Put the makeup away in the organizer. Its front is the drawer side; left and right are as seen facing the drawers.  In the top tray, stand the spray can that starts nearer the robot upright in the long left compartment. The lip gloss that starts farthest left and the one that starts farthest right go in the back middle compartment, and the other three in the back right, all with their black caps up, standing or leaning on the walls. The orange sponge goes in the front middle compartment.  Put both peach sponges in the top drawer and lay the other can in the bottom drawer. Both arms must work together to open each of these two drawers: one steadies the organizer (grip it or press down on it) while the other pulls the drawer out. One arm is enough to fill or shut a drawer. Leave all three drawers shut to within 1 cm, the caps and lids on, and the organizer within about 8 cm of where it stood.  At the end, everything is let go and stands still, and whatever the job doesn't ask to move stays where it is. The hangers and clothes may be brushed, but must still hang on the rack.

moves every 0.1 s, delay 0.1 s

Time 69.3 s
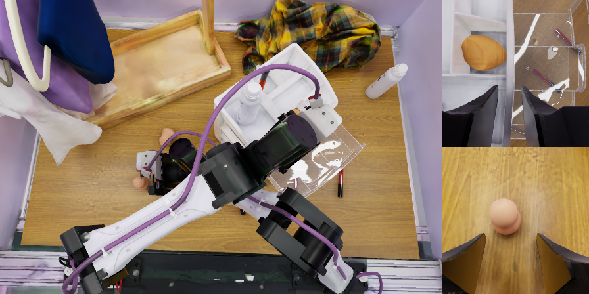C576 R444704272407536490491503600063 L537652291560561551564502423029

R479499494502498503500
R487498496
R493498496500499500460
R493498496500499499460
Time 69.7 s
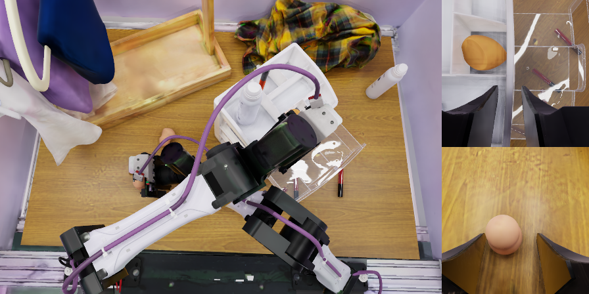C576 R440704271406533490490501599051 L537652291560561551564502423029

R494498496500499499464
R494498496499499499485
R495498496500499499486
R496499496500499500486
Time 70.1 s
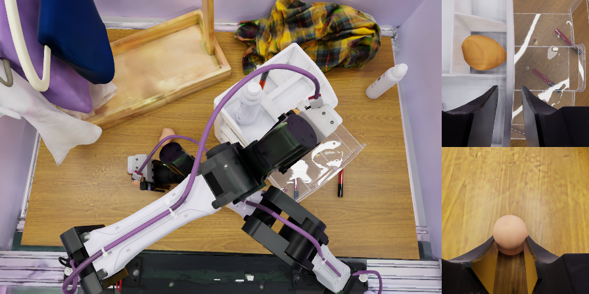C576 R439704271406534490489501599029 L537652291560561551564502423029

R498499497
hold
hold
hold
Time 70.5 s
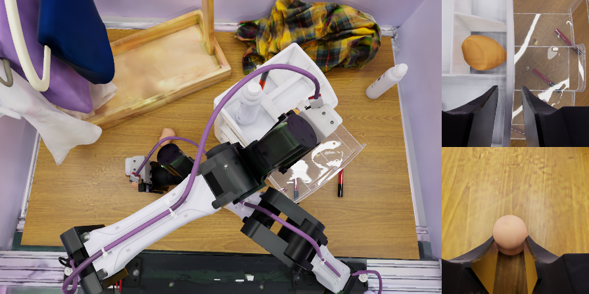C576 R439704270407534489489502599029 L537653291560562551564502423029

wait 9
R503496499498500497490
R506494497497501494490
R517486487495501488490
R527479477493502483490
R546476457491502476490
R560475441491501472490
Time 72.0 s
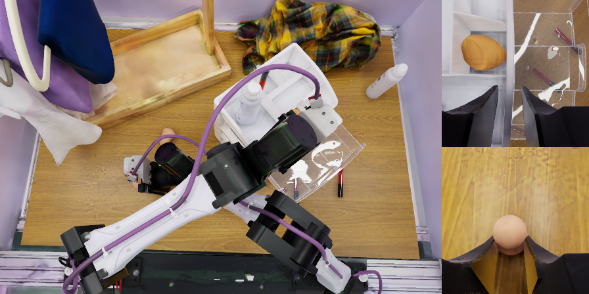C576 R443700267411544488491508599029 L537653291560562551564502423029

R577483432491500468490
R587493433491500466490
R598501440492501465490
R605504446493502464490
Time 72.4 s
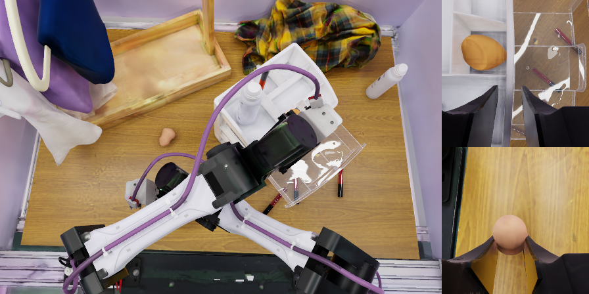C576 R461691247424563484493516598029 L537653291560562551564502423029

R609500452494503464490
R610495456495504466490
R612489462496506468490
R616487466496508468490
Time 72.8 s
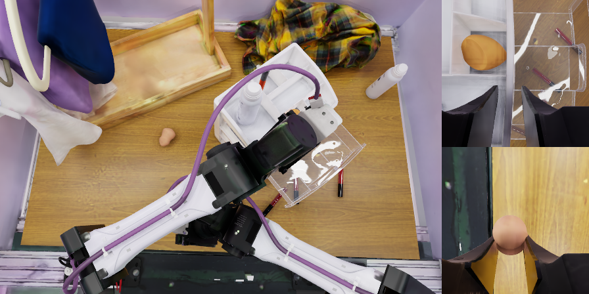C576 R488687235442580483501521598029 L537653291560562551564502423029

R616481472496512470490
R615477478497516472490
R615474484498523474490
R614472489499529476490
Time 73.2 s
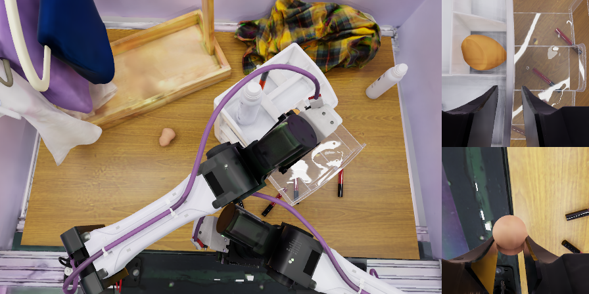C576 R514676229454588491516519597029 L537653291560562551564502423029

R609470495500539479490
R602465500502547483490
R588460510506555487490
R576459515508559491490
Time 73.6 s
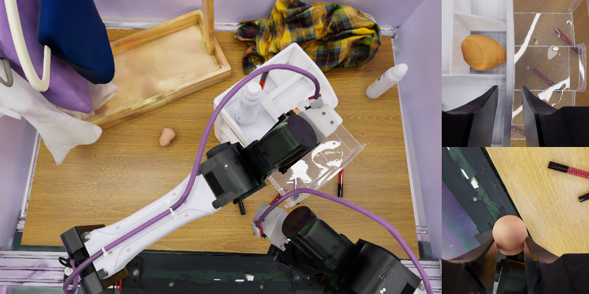C576 R541663232463592515558510581029 L537653291560562551564502423029

R566460521508560492490
R559462526507561493490
R552459538506557494490
R546457548505554495490
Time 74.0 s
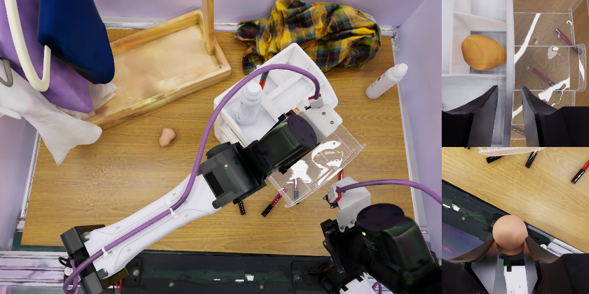C576 R557648242482588544595503532029 L537653291560562551564502423029

R534465563500539495490
R523474573495526496490
R509492580492510497490
R499505584490500498490
